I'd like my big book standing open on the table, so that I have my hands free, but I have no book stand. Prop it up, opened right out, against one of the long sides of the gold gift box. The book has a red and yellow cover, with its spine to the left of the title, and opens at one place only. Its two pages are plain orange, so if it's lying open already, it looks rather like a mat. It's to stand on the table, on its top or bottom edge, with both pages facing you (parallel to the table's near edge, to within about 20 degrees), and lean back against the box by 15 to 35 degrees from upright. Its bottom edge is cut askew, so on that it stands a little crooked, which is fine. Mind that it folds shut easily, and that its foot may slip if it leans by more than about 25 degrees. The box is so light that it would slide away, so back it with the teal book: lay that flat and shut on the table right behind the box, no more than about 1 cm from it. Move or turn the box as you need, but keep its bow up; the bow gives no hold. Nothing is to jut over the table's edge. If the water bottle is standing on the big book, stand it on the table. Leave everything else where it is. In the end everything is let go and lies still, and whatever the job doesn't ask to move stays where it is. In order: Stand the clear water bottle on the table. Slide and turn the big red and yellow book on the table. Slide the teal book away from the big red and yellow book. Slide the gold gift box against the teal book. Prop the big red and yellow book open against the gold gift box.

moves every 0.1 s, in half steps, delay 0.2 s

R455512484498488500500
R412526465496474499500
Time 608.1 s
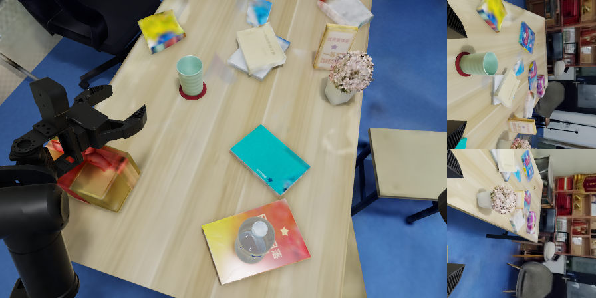C562 R612620302504524597600496497094e570653192 L451627351551527582585499447095e425655236

R393534455494468499500
R395536455494470499500
R395534455494470499500e489482408
R391534456494470499500e496474404
R397536454493470497500
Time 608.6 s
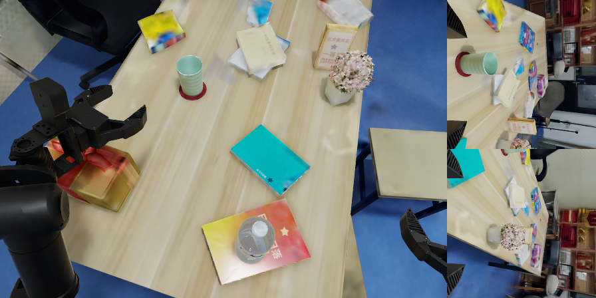C562 R589626294481527595598496520094e565653178 L451627351551527582585499447095e425655236

R391536456493468497500
R391536454492468500500
R391536454492468500500e516456427
R391534456494468499500e527452432
R391536454493468497500
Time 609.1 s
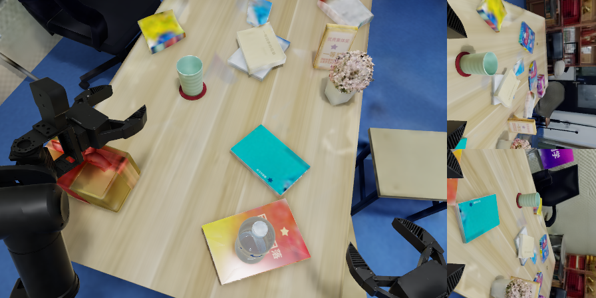C562 R562634283457532585589497546094e563646159 L451627351551527582585499447095e425655236

R391534454494470499500
R393532455492470502500
R409528462494474501500
R425522468496478499500e533480492
R449514477496486501500e528486498
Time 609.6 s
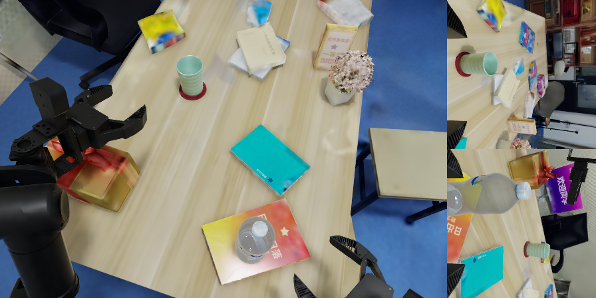C562 R536642272437536569573499568094e569637148 L451627351551527582585499447095e425655236

R468508485498490500500
R484504493
R494502499
hold
hold
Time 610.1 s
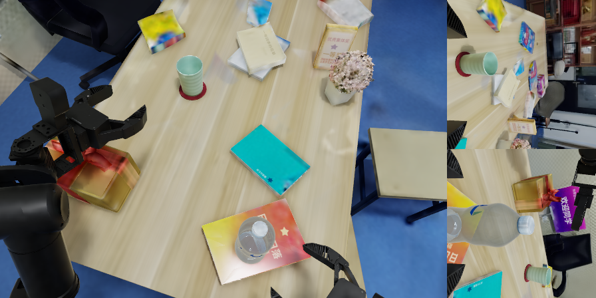C562 R527645268431537562566500575094e574634147 L451627351551527582585499447095e425655236

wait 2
R484514520
R470524538
R472516529
R475512524
R477514526
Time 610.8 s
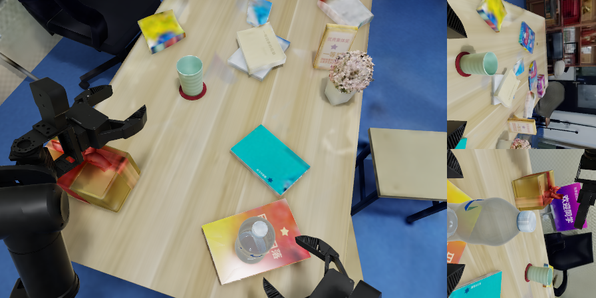C562 R523648273431538562567500574094e575638152 L451627351551527582585499447095e425655236

R475514524
R483508514
R486506511
R489506513
R486506511
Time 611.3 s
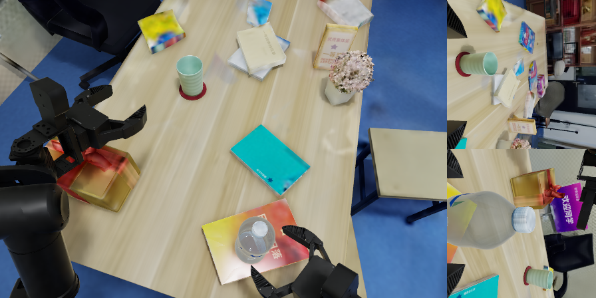C562 R518651278431538561566500575094e576642158 L451627351551527582585499447095e425655236

R488504511
R488504509
R494502508
R491504506500500500469
R492504508500500500469
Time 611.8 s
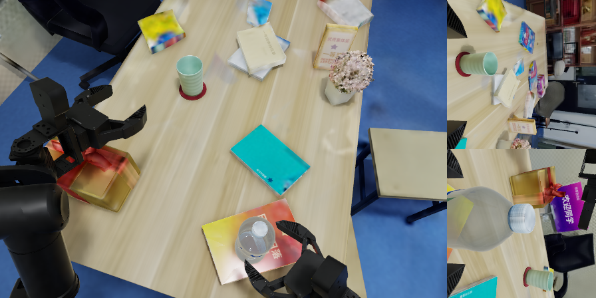C562 R516652280431538561566500575094e576644162 L451627351551527582585499447095e425655236

R493502506500500502460
R499500502500500500471
R500502500500500500483
R500502500500500500483
R500502500500500500483
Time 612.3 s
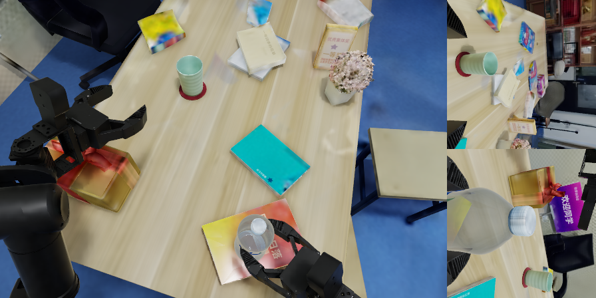C562 R514653282431537562566500575065e575645163 L451627351551527582585499447095e425655236

hold
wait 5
R511480514500502500490
R523460529
R538458551502508500490
R543464560504514499490
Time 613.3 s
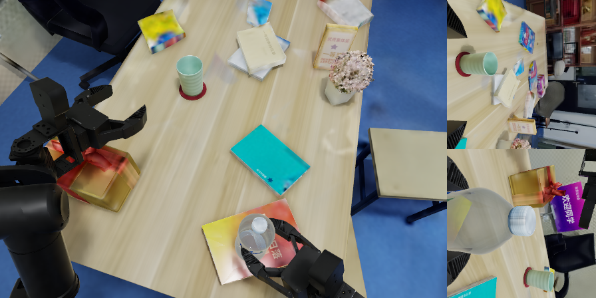C562 R516652283431538561567501575065e575646165 L451627351551527582585499447095e425655236

R542478556502514501490
R542482556502512501490
R545488559502514500490
R546486563504516499490
R530488542504510499490
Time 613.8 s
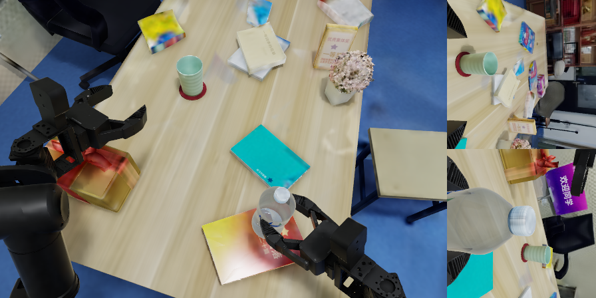C562 R526647296438538568574501567065e574650177 L451627351551527582585499447095e425655236

R532488542502510501490
R541488552502512501490
R547486561502516500490
R530488542502510500490
R530488542502510501490e512498534
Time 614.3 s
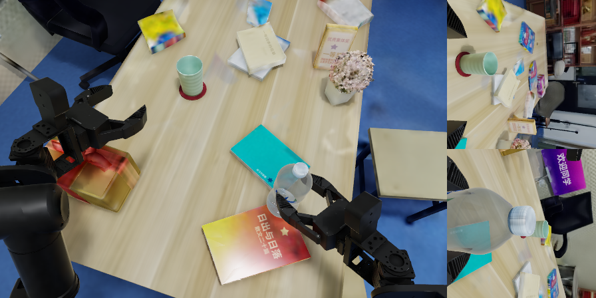C562 R536646309446538575581500558065e573652187 L451627351551527582585499447095e425655236

R539488553502512501490e513498540
R549488560502514500490
R530488542502510500490
R532490542502510500490
R539490553502512500490
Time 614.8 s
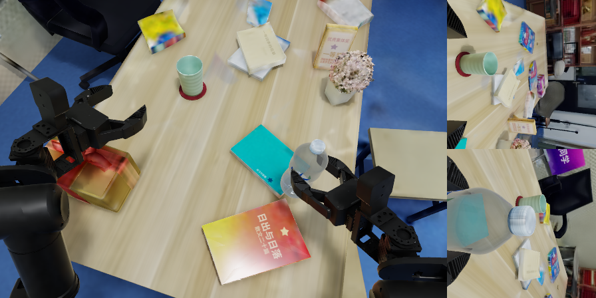C562 R545646320454538580587501549065e574652196 L451627351551527582585499447095e425655236

R547490561502516500490
R530490542502510501490
R530492540502510501490e515490529
R539492553502512500490e518488535
R547492561502514500490
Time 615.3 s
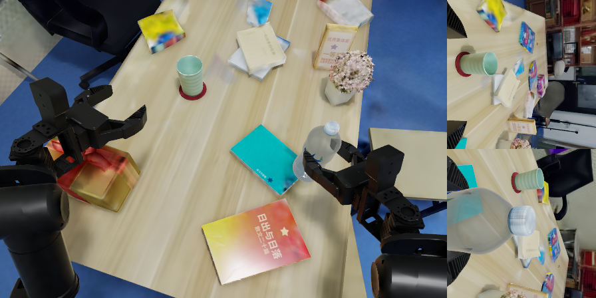C562 R554646331463538585592501540065e574652205 L451627351551527582585499447095e425655236

R526490541502508501490
R528492541502510500490
R539492553504514499490
R543490562502514501490e514482544
R528492541502508501490e521482528
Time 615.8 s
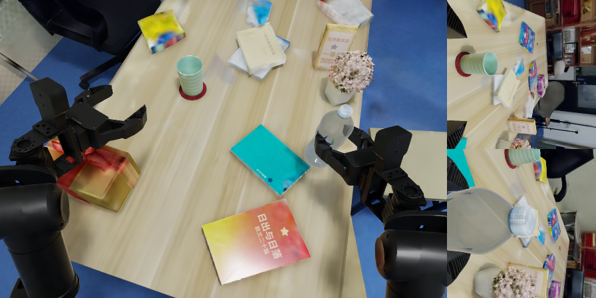C562 R564647343473539588596500529065e575649213 L451627351551527582585499447095e425655236

R532490542501510498490
R535494551502512500490
R541492562502514501490
R528492541502508501490
R528496541502508501490e518480526
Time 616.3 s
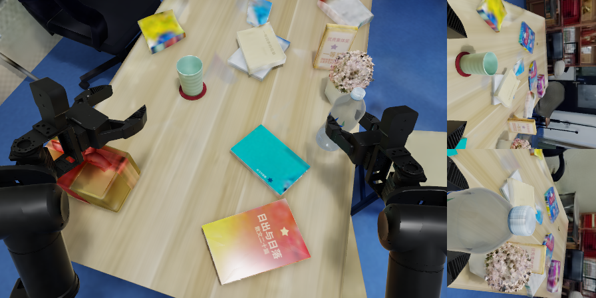C562 R573648355483539591598500518065e577646221 L451627351551527582585499447095e425655236

R536500549502512500490e519476530
R537502545501510498490
R518510535
R512520526502502501490
R508524519
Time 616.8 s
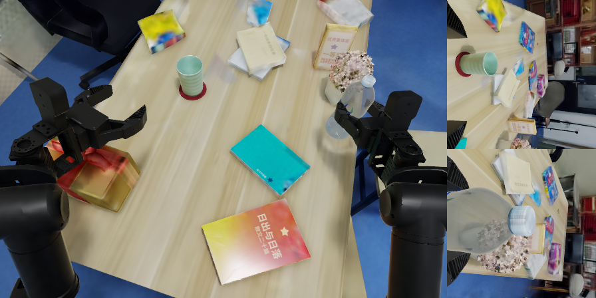C562 R582650366491538592600500510065e579642228 L451627351551527582585499447095e425655236

R503506512e517490502
R502502510e523490501
R504504509
R499508506
R499504506
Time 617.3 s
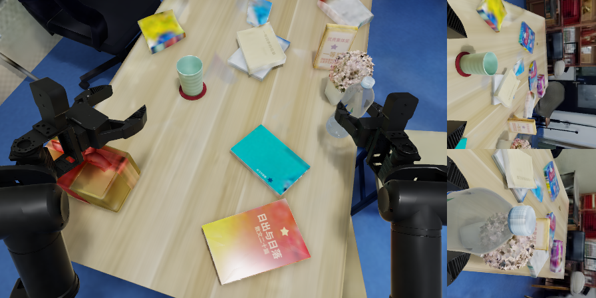C562 R584655369492538592600500509065e580640229 L451627351551527582585499447095e425655236

R499504506
R499506506e514492499
R497506507e516492500
R501500506
R497494505
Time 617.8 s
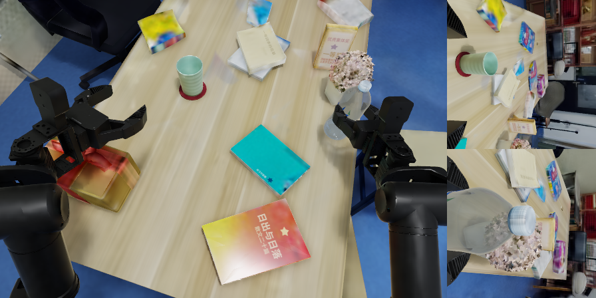C562 R585659369492538592600501509065e581640229 L451627351551527582585499447095e425655236

R499492502
R499492502
R499492502
R499494502
R498494500
R498496500
hold
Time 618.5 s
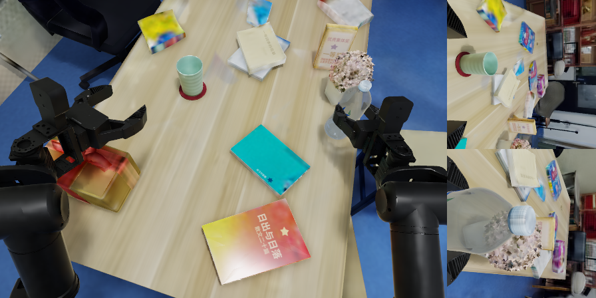C562 R585659370492538592600500509065e582639229 L451627351551527582585499447095e425655236

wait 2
R500504500
R500512500
R500516500
R498520499
R498520499
R497524497
R500500500500500500490
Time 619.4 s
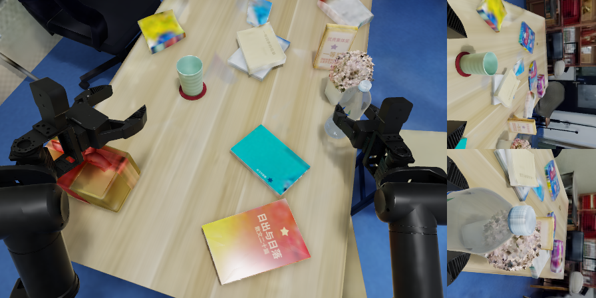C562 R585660371492536593600500509065e582639229 L451627351551527582585499447095e425655236

hold
hold
R502504500
R502504500
R500502500500500500514 L530520481500522508489
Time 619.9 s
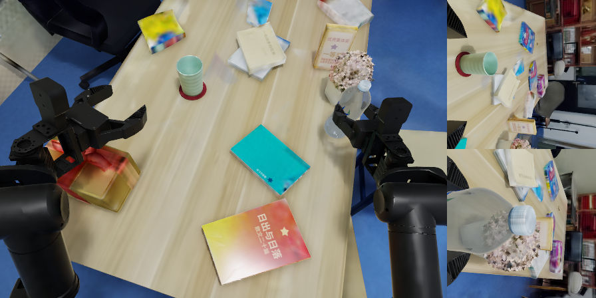C562 R585660371491536593600500509065e582639229 L451627351551527582585499447095e424655236

L560542459498544517489
R501500496500500500522 L568560449495552522480
R500498492500500500516 L568560449495552522485
R502492473500500500516 L569560451494552520479
R504486456500500500509e525508457 L571558451494554520485
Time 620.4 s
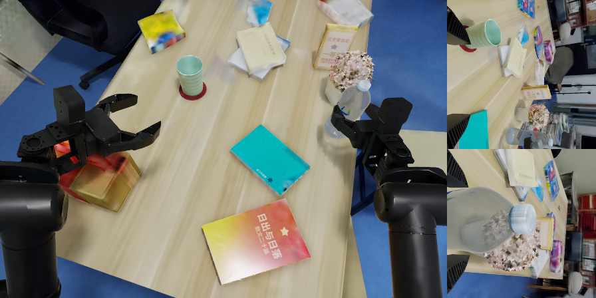C562 R585660371492536593600500509079e582640229 L461633345567533567569506428084e416653233

R503478436500500500505e531512439 L570558449495554522479e440462534
R501476424 L571556451497552521485e449462545
R484482415500494498495 L571554451496552519480
R477492411498490499495 L571552451496554519486
R461506404495484497485 L569552451497554521480
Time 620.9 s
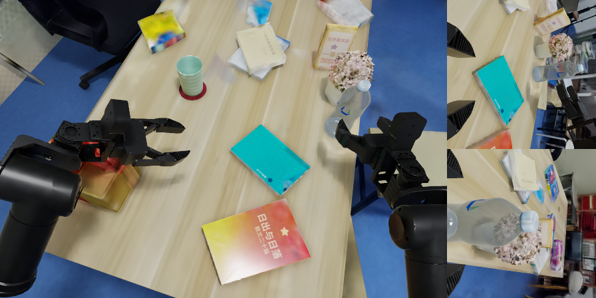C562 R585656359491536593600500509095e587642219 L479646332582549529526513404055e400644240

R450514401495480495487 L569552453499554521485
R441520399493478496481 L571550453499554521479
R441522397493476497486 L569550453497552521485
R441522397493476497481e507492416 L568548455496552519481
R441524397493478496487e504490419 L568546455498552519487
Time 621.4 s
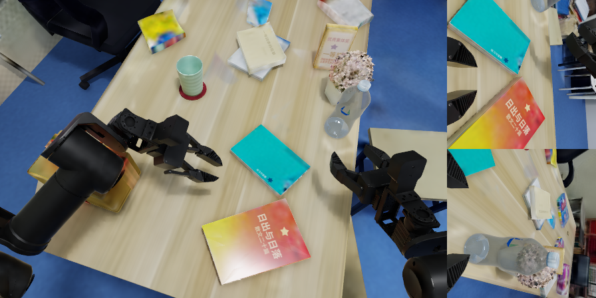C562 R576657335479540589597498523078e593643198 L497660319576564488477510403030e400638258

R440522399493478496481 L557538464500542516488
R441522399493478496487 L547530471499534513493
R441520399493478497481 L531522483498522509491
R439522397491476498487 L520514489499514506495e517480531
R441522397491476496481 L507506496500506502500e497478523
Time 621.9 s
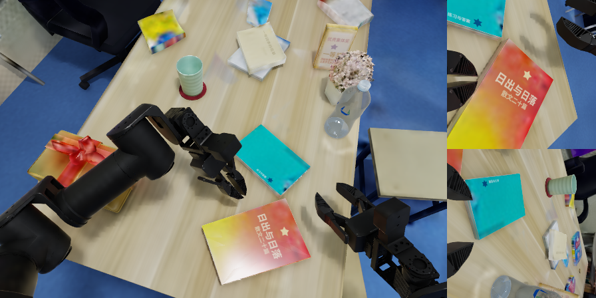C562 R559663307462547579589497545050e597637176 L512671307554573459438501421004e416636274

R441522397493478496486
R441522397493478497481e501458434
R439522395491476498487e500456438
R441520399491478498483 Le494486512
R442520401493478497488 Le493484512
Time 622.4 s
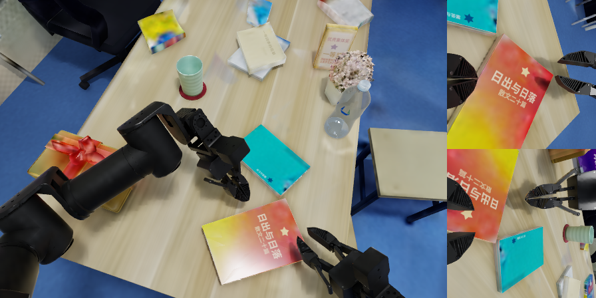C562 R545668282448554567578498562024e600626160 L514672306551574456435500424000e417633277

R449518415493480497489
R459514429493484497494
R473506455498490499492
R481504470498494500500
R491502486 Le494488510
